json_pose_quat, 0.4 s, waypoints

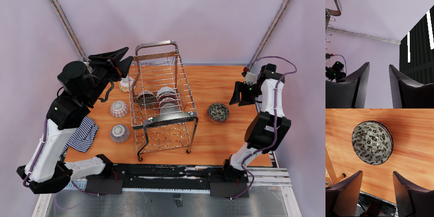R 327 -353 173, 33 35 -88, 10 -94 -34, 49. L 266 134 550, 95 -33 -1, 9 22 97, 34. Camera -178 -5 961, 51 3 -86, 3 -100 -2
{"right": {"position": [0.327, -0.353, 0.173], "rotation": [0.178, -0.968, -0.018, -0.173], "gripper": 0.049}, "left": {"position": [0.266, 0.134, 0.550], "rotation": [0.618, 0.525, 0.479, 0.337], "gripper": 0.034}}

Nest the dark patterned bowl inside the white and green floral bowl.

{"right": {"position": [0.326, -0.353, 0.170], "rotation": [0.179, -0.969, -0.016, -0.168], "gripper": 0.050}}
